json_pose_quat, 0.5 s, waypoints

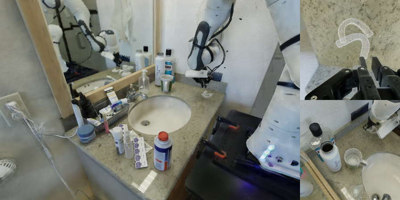R 404 -375 61, -19 -35 -92, 98 2 -21, 16. Camera 93 582 499, 56 -66 -51, -77 -64 -1
{"arm": {"position": [0.404, -0.375, 0.061], "rotation": [0.050, 0.671, 0.713, -0.197], "gripper": 0.016}}

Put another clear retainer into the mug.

{"arm": {"position": [0.395, -0.386, 0.018], "rotation": [0.048, 0.674, 0.710, -0.195], "gripper": 0.028}}
